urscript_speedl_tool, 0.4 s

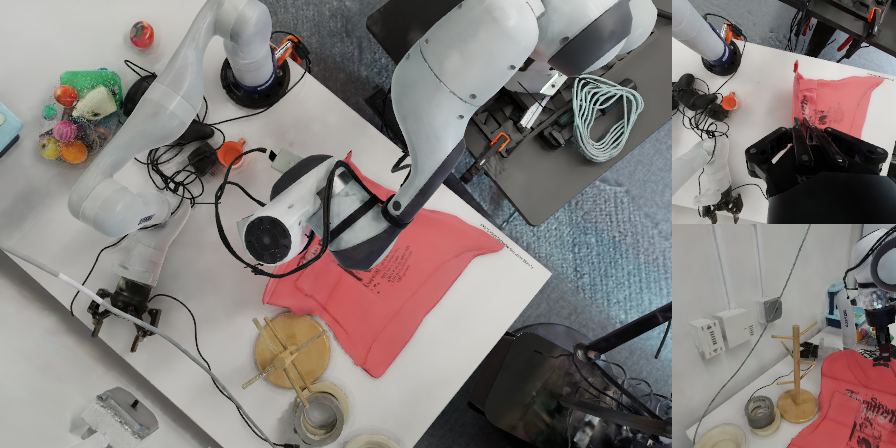R -43 1193 175, 14 96 26, 88 0 -47, 9. Camera 1439, 0 99 12, 100 0 0

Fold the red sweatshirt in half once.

speedl(in_tool([0.011, 0.104, -0.041, -0.02, 0.01, 0.07]), a=5)
rq_move(255)
